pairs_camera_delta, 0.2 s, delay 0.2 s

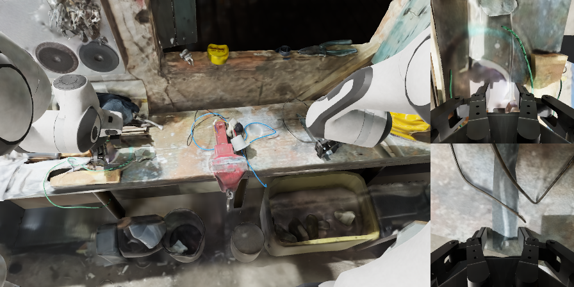R 374 25 917, 0 55 84, 91 -34 22, 45. L -360 43 888, -10 56 82, 15 83 -54, 35. Camera 799, 0 -55 -84

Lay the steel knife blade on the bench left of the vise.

R: position x=+0 y=-1 z=-1 rotation rx=+0.1 ry=+0.1 rz=+0.0 grip=-44 | L: position x=+0 y=+0 z=+0 rotation rx=-0.2 ry=-0.3 rz=+0.1 grip=-1
